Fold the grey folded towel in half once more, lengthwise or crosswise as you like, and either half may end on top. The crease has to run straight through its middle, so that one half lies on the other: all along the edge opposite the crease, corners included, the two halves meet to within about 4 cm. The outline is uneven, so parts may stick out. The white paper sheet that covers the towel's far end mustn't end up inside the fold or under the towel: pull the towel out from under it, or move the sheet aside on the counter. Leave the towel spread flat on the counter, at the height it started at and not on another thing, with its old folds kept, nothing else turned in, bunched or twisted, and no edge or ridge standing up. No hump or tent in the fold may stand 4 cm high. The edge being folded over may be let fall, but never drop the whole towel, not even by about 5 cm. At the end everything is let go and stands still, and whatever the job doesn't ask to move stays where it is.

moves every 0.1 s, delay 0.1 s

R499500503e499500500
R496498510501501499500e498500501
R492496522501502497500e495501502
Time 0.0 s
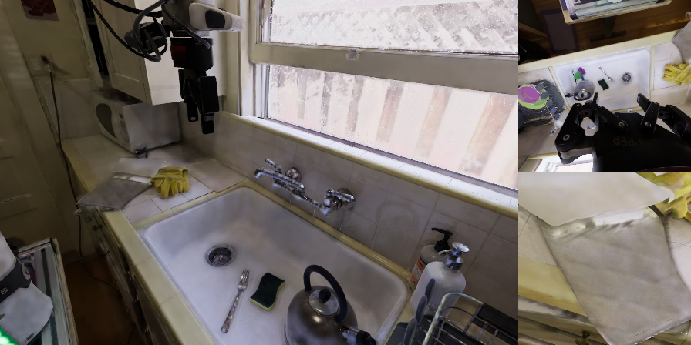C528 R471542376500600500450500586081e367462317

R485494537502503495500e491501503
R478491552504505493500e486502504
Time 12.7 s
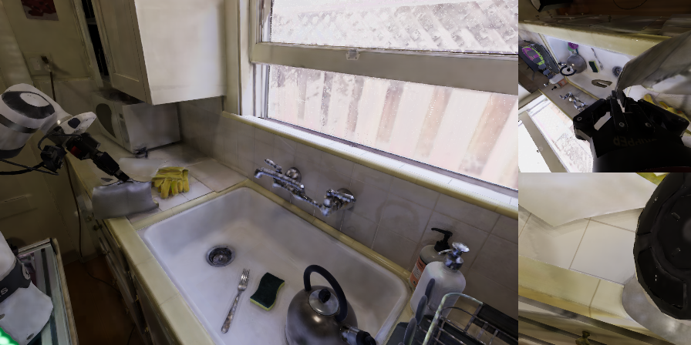C528 R398597423570571492449558563008e322485334

R479491534484501487491
R482495529486501488491
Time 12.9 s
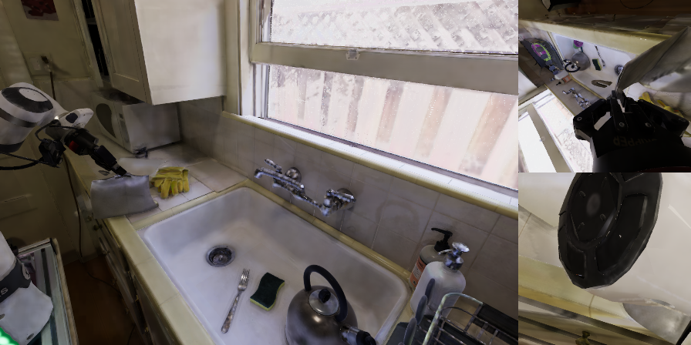C528 R395595428573567487452564560008e320487337

R479499533487501489491
R477503535487501489491
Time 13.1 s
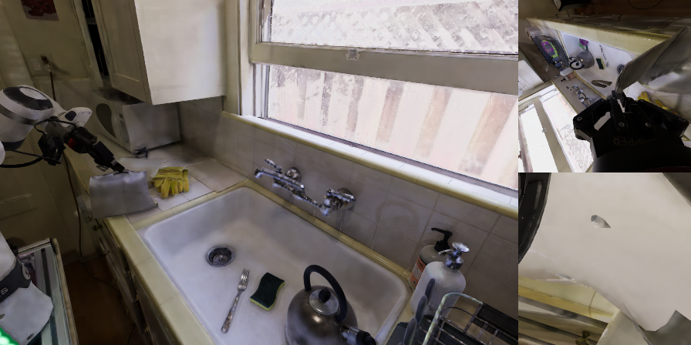C528 R392594432577562483455570555008e318491342

R477505535488501490491
R475511537488501489491
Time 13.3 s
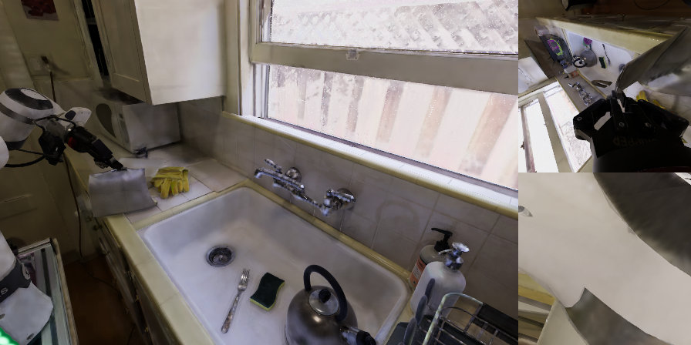C528 R389594436579558480458575552008e317495347

R475516538487501489491
R476518535488501490491
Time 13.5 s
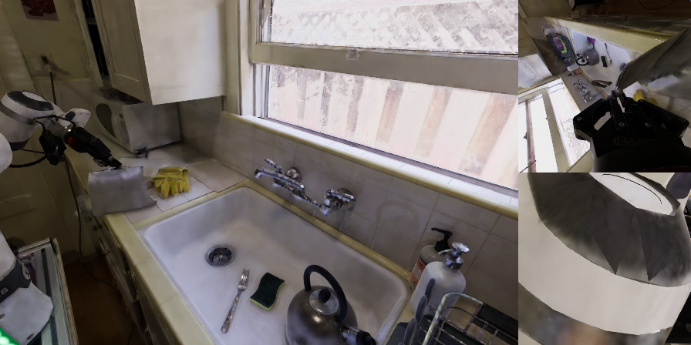C528 R385595441582553477462579548008e315500352

R477525534488501490491
R477533532487501490491
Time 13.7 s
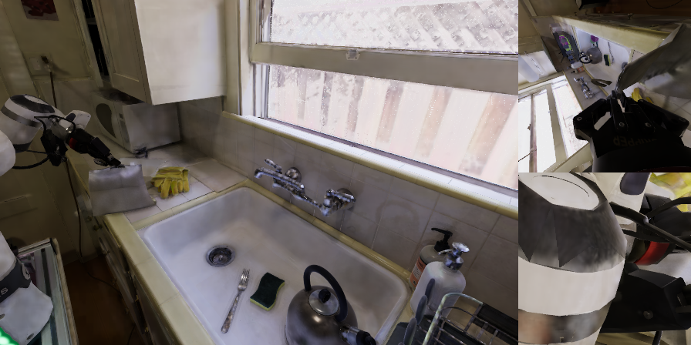C528 R382597446584548475466583544008e314506358

R478534528488501491491
R481533526488501491491
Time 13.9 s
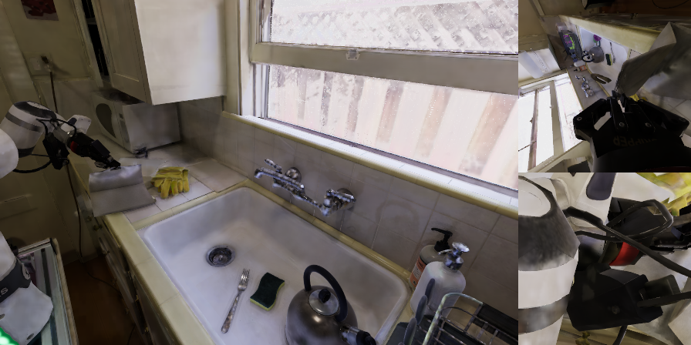C528 R379601449586543473469587539008e313513363

R484530522488502491491
R485526519489502492491
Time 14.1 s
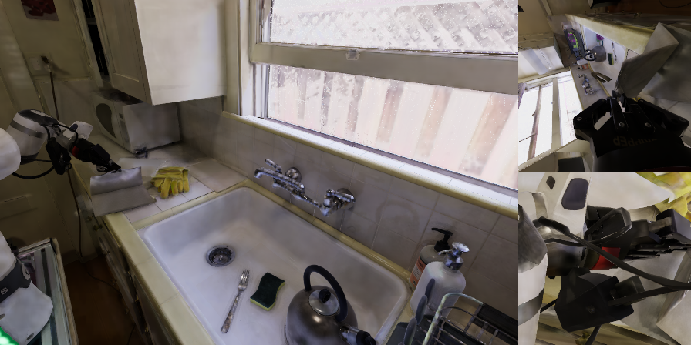C528 R377605452588537471473590534008e313520368

R487523517490502493491
R488518514492501495491
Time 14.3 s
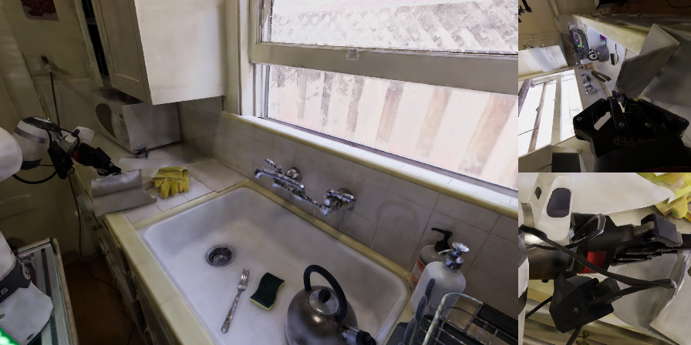C528 R376609454589532468477593530008e314527372

R490515512493501496491
R491512509494501497491
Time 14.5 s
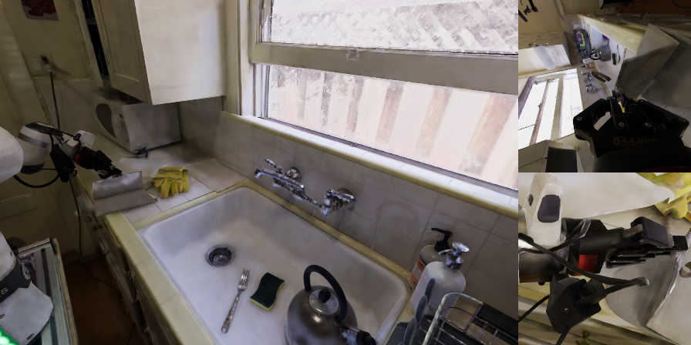C528 R375612456590528468480594527008e315533374

R491511507494502497491
R492510507494502498491
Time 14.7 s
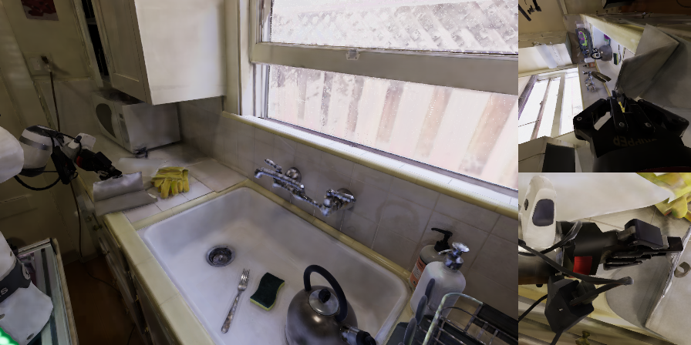C528 R374613457591526467482595525008e315536376

R493510507494501498491
R493510507494501498491
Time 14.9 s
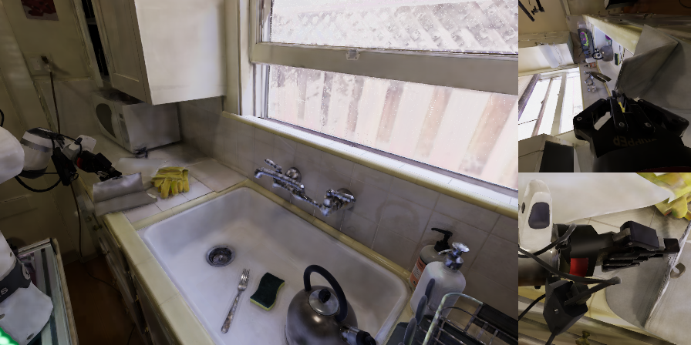C528 R374615458591524466483596523008e316539378

R494507505496501498491
R495505504497501499491
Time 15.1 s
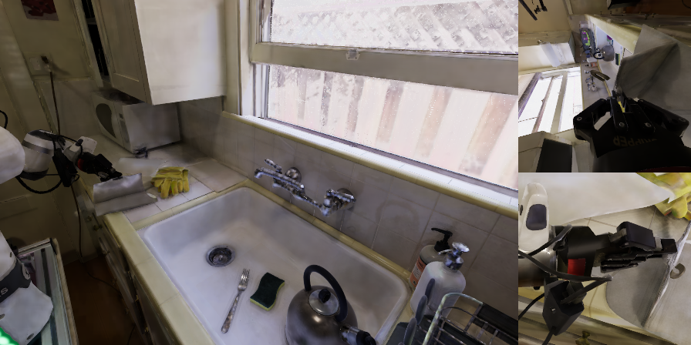C528 R373616458591522466485597521008e317541379

R495503502e509502511
R496502502e508499510
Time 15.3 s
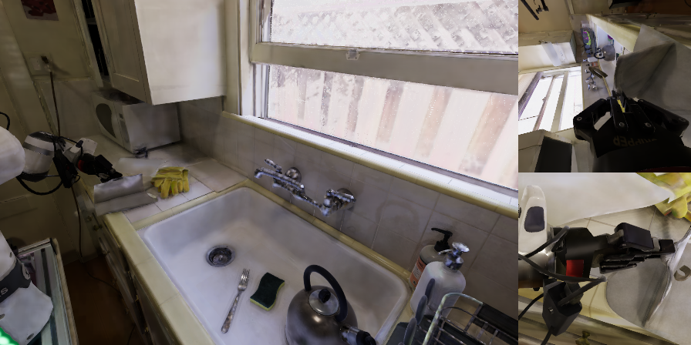C528 R373616459592521466486597520008e318542379

R496501501
R496501500499502502491
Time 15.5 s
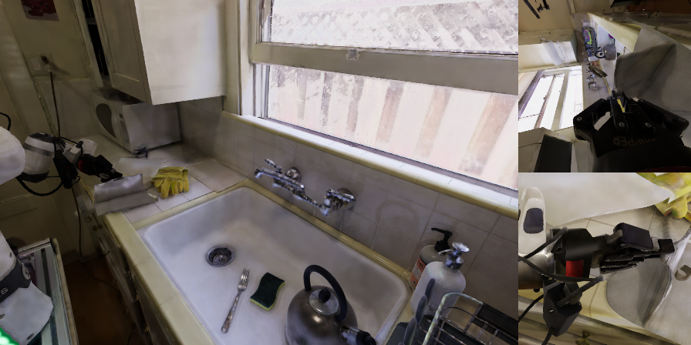C528 R373616459592519466486597519008e318543380

R496501500500502502491
R496500499
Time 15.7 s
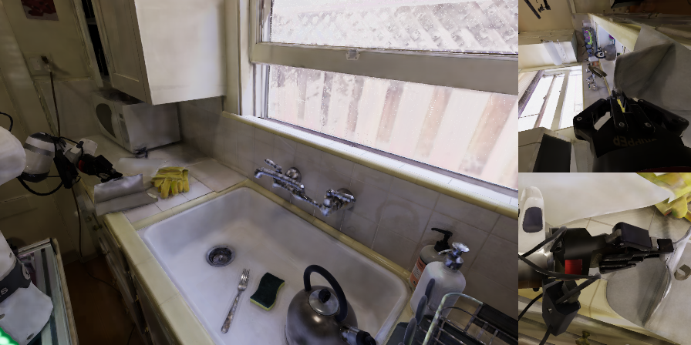C528 R373617459592519466486597518008e319543381

R496500498
R497500498
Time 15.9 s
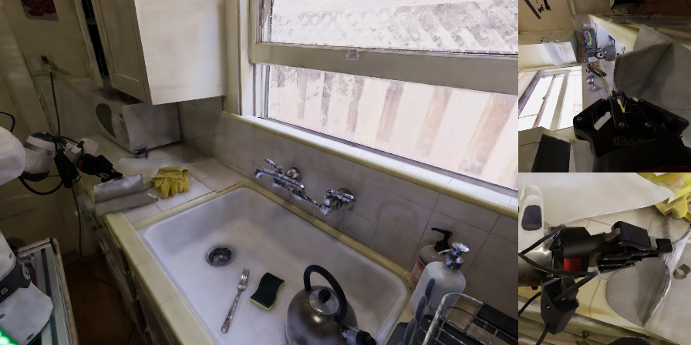C528 R373617460592520465486597518008e320543382

R498500498
R499500498
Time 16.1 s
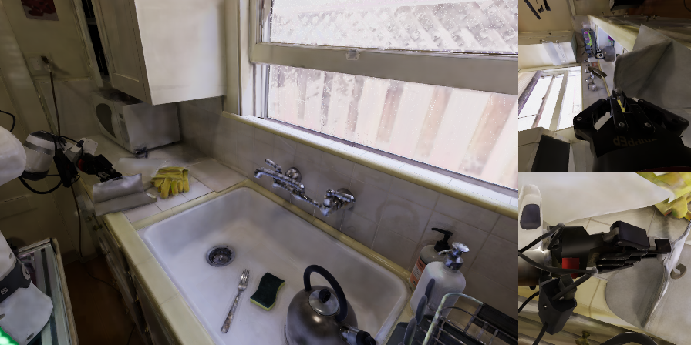C528 R372617460591521465485597518008e320542382

R501500498
R502501498
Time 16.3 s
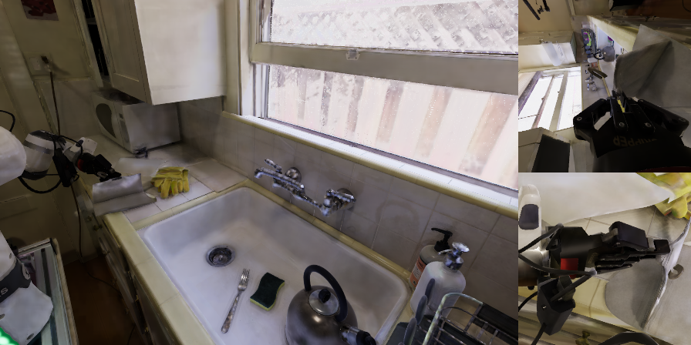C528 R372616459591521465485597519008e320542382

R502501498
R502500499
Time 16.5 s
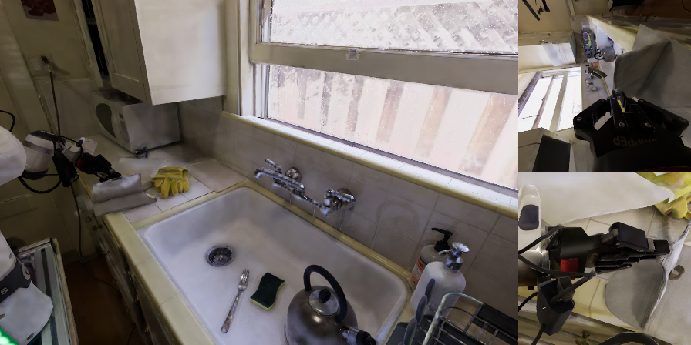C528 R372617459591521465485597519008e320542382

R502500499
hold
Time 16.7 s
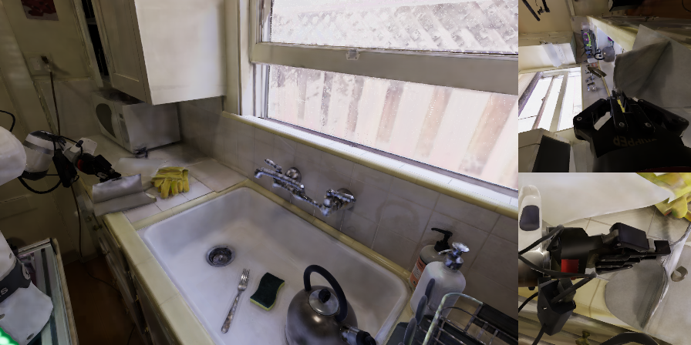C528 R372617459591521464485597519008e320542382

hold
hold
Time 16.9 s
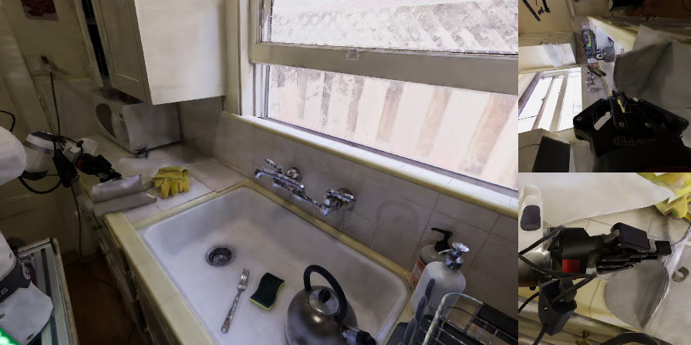C528 R372617459591521464485597519008e320542382

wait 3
R495501507
R491502513
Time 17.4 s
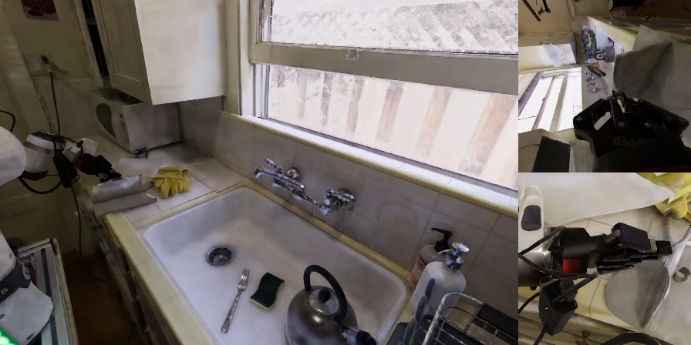C528 R372617459591521464485597519008e320542382

R490503513
R490505515
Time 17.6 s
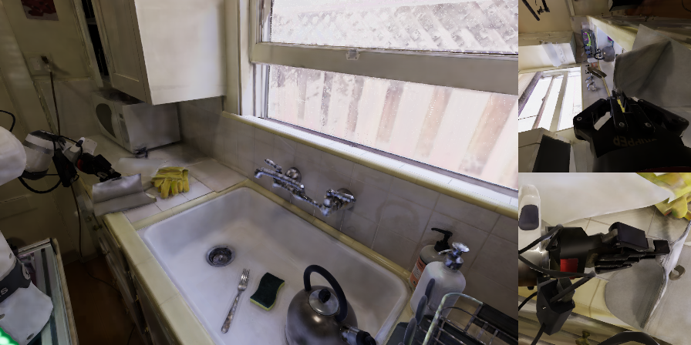C528 R371616460591522465484597519008e320542382

R491507515
R492509515e522524521
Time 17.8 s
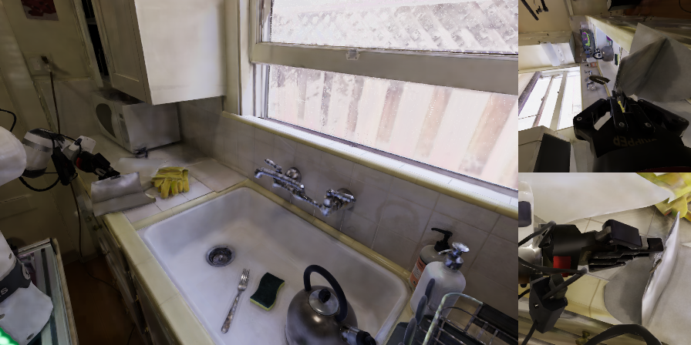C528 R369616461591523465484597520008e321542383

R493510514e523525521
R495509511
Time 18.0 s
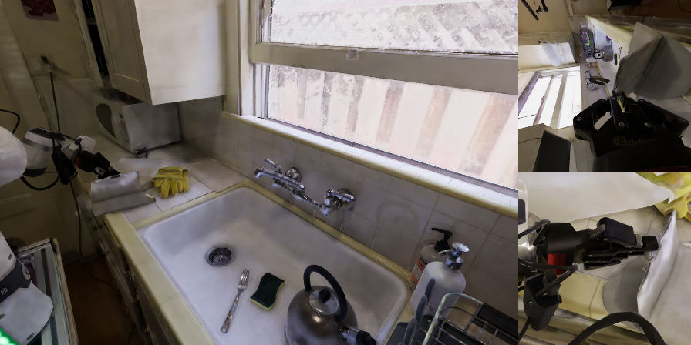C528 R368616463591523465484597520008e323544385

R495508511
R495508510
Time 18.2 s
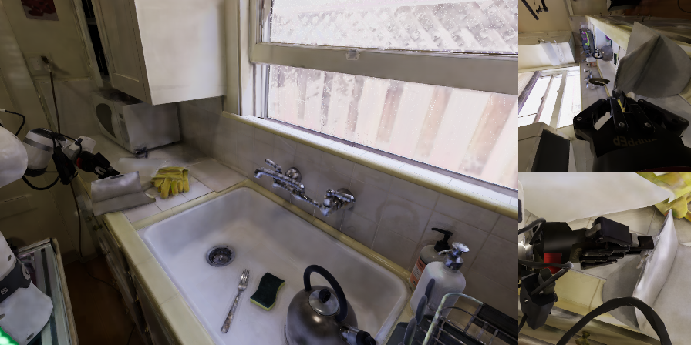C528 R368617464591523465484597520008e325545387

R494509510
R494510509
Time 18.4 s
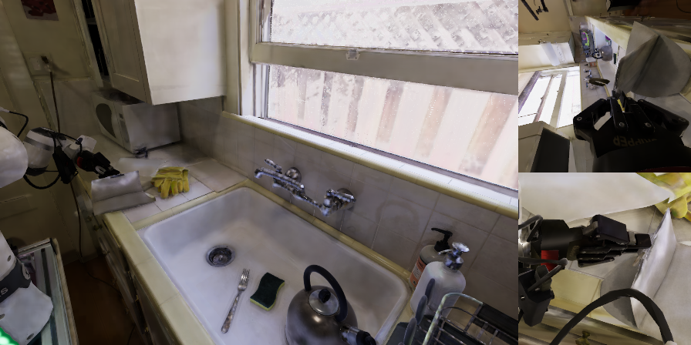C528 R367617465591523464484597520008e326546388

R496510507e520525514
R497509505e517521511
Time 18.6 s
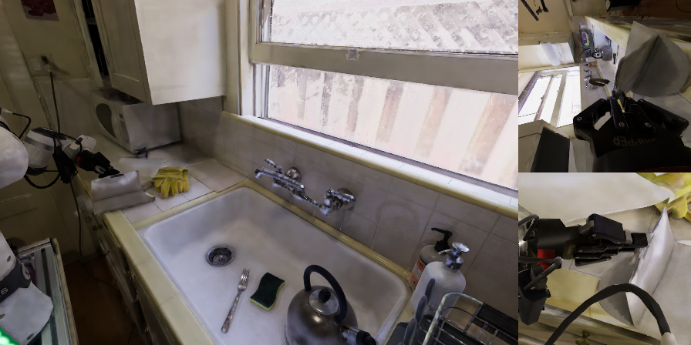C528 R366617466591523464484597520008e328548389

R498508503
R499507502
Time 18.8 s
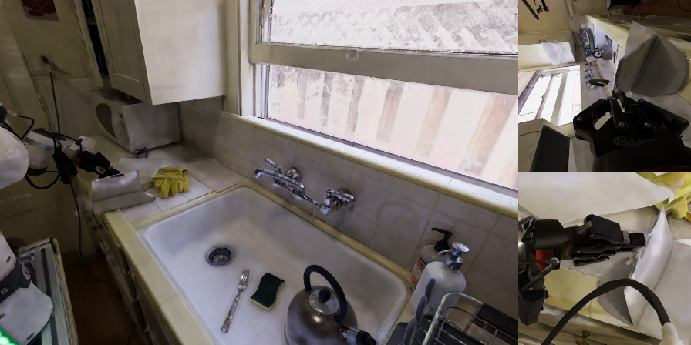C528 R366618467591522465484597520008e329549390

R499507501
R499507501
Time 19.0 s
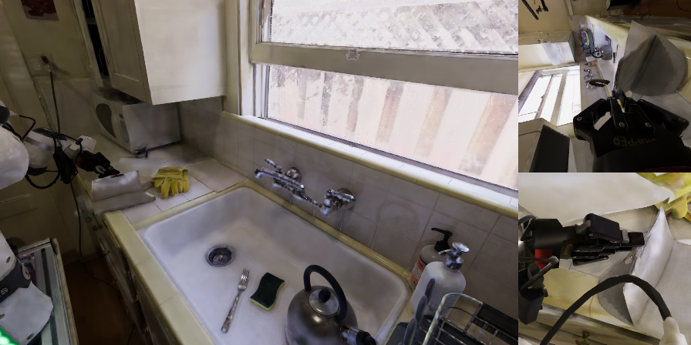C528 R366618467591522465484597520008e330549391

R499506501
R499506502
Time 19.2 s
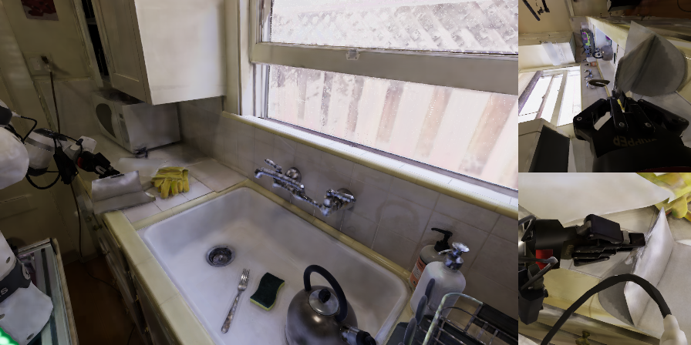C528 R366618467591521464485597520008e330550391

R498504502
R498501501
